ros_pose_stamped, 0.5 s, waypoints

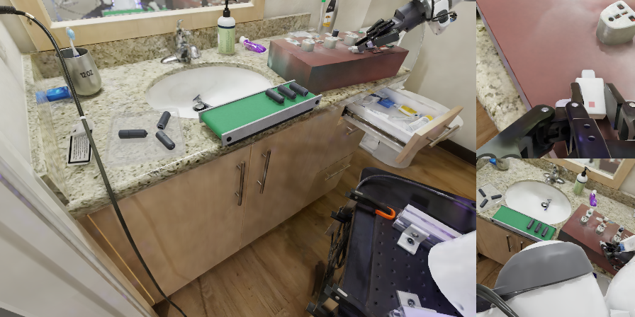R 567 310 111, -29 70 -65, 92 38 0, 23. Camera -309 314 354, 65 30 -70, 45 -89 4
pose: {position: {x: 0.5672, y: 0.3098, z: 0.1114}, orientation: {x: -0.506, y: -0.754, z: -0.231, w: 0.349}}
gripper: {position: 0.0235}

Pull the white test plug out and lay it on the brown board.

gripper: {position: 0.0442}
